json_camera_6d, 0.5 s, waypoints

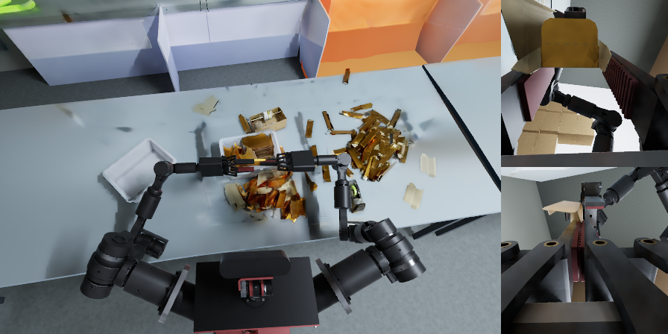R 56 -18 1192, -100 4 -3, 5 81 -59, 1. L 3 -6 1177, 100 -4 3, 0 -59 -81, 47. Camera 1313, 0 -48 -88
{"right": {"position": [0.056, -0.018, 1.192], "rotation": [0.001, 0.586, 0.810, 0.052, 0.809, -0.586], "gripper": 0.001}, "left": {"position": [0.003, -0.006, 1.177], "rotation": [-0.050, -0.806, 0.589, 0.003, -0.590, -0.807], "gripper": 0.047}}

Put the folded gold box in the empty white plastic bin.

{"right": {"position": [0.057, -0.020, 1.193], "rotation": [0.000, 0.585, 0.811, 0.055, 0.810, -0.584], "gripper": 0.000}, "left": {"position": [0.005, -0.011, 1.181], "rotation": [-0.048, -0.805, 0.591, -0.003, -0.591, -0.806], "gripper": 0.048}}
